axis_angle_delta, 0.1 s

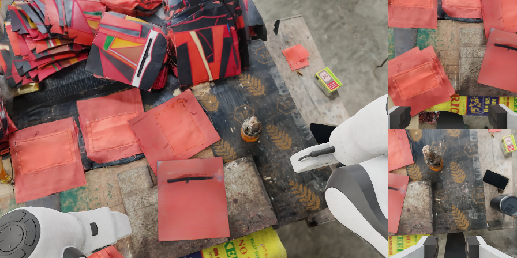R 343 -269 307, 4 0 -100, -5 -100 0, 26. L 327 283 302, 0 -1 -100, 3 -100 1, 78. Camera 252 76 987, 34 -11 -93, -29 -96 0

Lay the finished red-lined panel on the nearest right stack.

right position: 0.7 3.0 -3.0; rotation: 0.09 0.44 -0.90 2.2; gripper: 3.4
left gripper: 7.8
